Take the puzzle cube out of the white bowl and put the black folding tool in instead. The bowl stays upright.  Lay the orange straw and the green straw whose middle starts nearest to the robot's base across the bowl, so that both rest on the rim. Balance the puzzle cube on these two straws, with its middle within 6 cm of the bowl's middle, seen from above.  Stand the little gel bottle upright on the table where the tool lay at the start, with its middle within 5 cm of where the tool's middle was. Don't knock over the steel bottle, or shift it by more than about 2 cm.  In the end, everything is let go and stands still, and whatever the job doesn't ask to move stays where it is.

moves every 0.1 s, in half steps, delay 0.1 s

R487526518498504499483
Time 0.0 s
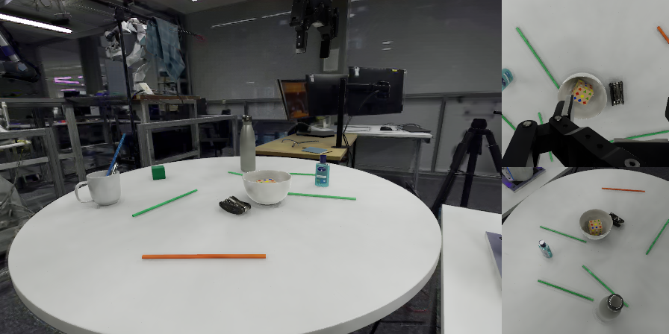C514 R535479399495600504428499431088e639409331

R472554538497508497483
R458594562497516497485
R449626582495524496495
R447646592495530496500
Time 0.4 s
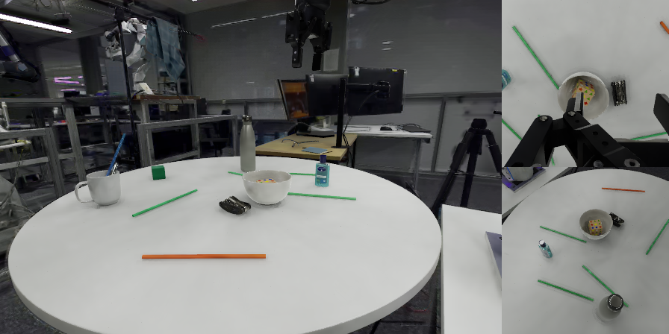C514 R532486403496600503425499434070e634409334

R446652598495536496500
R446650598496538494500
R444644598496540494500
R441638600498540495500
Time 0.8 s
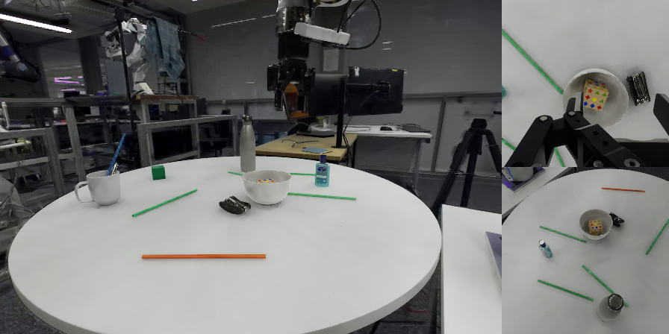C514 R525510415498600500415499448070e619410346

R436638605500540496500
R436636605502536496500
R437636603503532499500
R449614587503524499500
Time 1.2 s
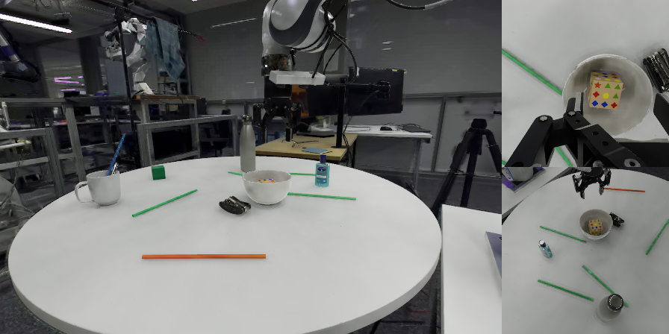C514 R519529425500600499407499463070e605414358

R463592571503518499500
R475552550503512499500
R482518534503508499500
R487496523
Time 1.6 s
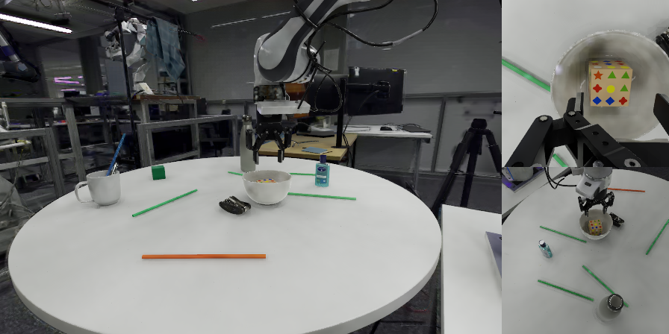C514 R514546434500600499404499472070e594422369

R490488517
R495490515
R497492512
R499496511
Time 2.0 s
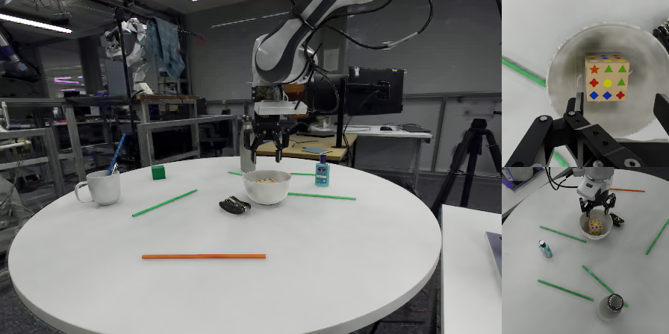C514 R512546436499600499403499474070e593423370

R501498507
R503500503
hold
hold
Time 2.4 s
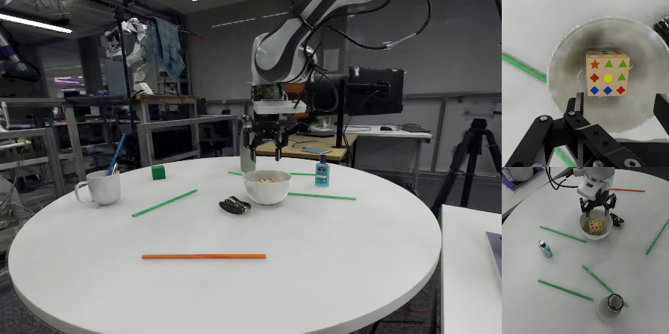C514 R512545437500600500403500475070e593423370

hold
hold
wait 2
R497528501
R494554504
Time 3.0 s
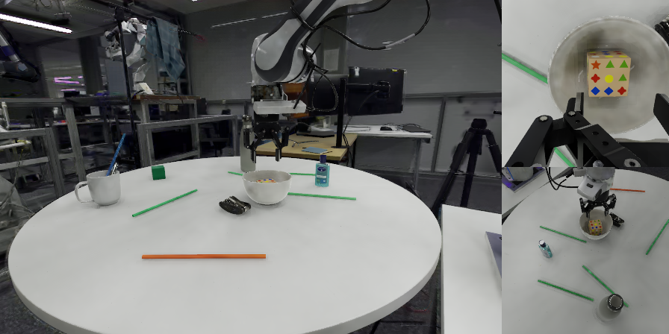C514 R512546437500600500403500475070e592424370

R494586504
R494606504502498501500
R494598504
R492582503
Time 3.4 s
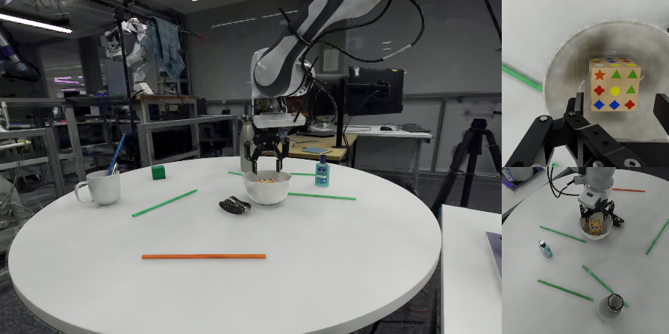C514 R513554437502600499403501475070e590427373

R496556500
R497534497504498506500
R496516498504498506500
R497506497502498505500
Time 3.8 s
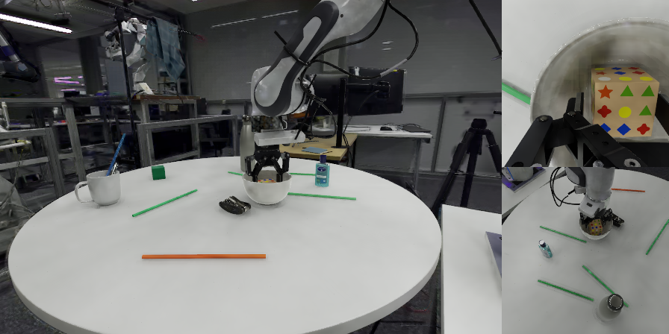C514 R513566437502600498403502474070e586431376

R500500496
R500500496
R500500496
R500500496
R500500496
R501500494
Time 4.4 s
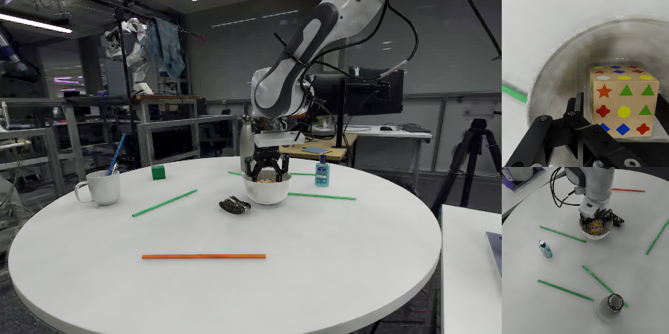C514 R513566437501600499403501474070e585432376

R503498495
R503496495
R502494496
R502492496
